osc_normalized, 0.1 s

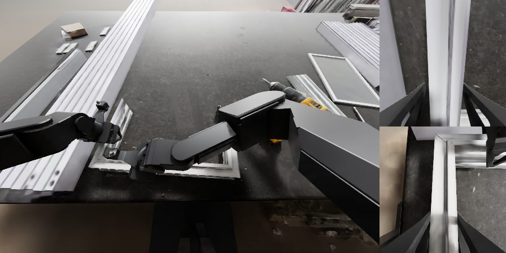R 308 197 58, 3 59 -81, 100 -7 -1, 37. L 421 330 46, 22 -2 -98, -9 -100 0, 63. Base. Camera 218 23 481, 50 0 -87, -1 -100 0

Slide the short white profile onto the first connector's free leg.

[0.003, -0.005, -0.012, -0.010, -0.002, 0.000, -0.41, 0.000, 0.000, 0.000, 0.000, 0.000, 0.000, -0.29, 0.000, 0.000, 0.000]
